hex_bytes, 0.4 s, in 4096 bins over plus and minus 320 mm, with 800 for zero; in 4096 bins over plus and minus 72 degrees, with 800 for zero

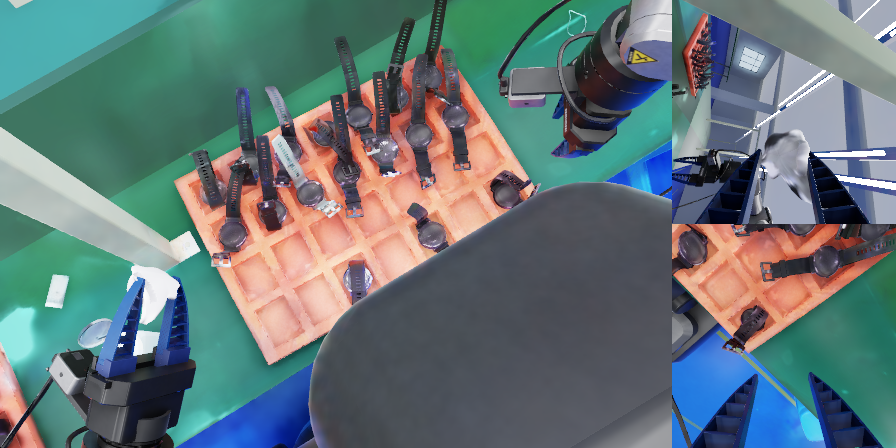R 313 735 300, -1 100 -1, 12 1 99, 51. L -177 565 61, 20 -26 95, -48 -87 -13, 42. Camera 897, 0 97 22, 100 0 0

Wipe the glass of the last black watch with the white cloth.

64E91B7B580C7F9816824800800800800800800FFF
